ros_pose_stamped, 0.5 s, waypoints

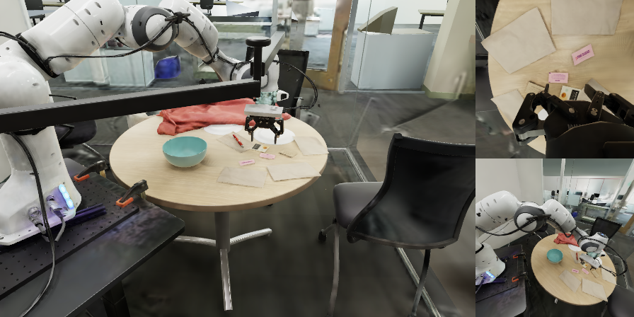R 716 -220 61, -1 -1 -100, -36 93 -1, 87. Camera -281 -802 632, 71 51 -49, 58 -82 0
pose: {position: {x: 0.7157, y: -0.2199, z: 0.0612}, orientation: {x: 0.183, y: -0.983, z: 0.006, w: 0.007}}
gripper: {position: 0.0872}

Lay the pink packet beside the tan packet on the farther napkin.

pose: {position: {x: 0.7128, y: -0.2372, z: 0.0264}, orientation: {x: 0.159, y: -0.987, z: -0.001, w: 0.000}}
gripper: {position: 0.0873}
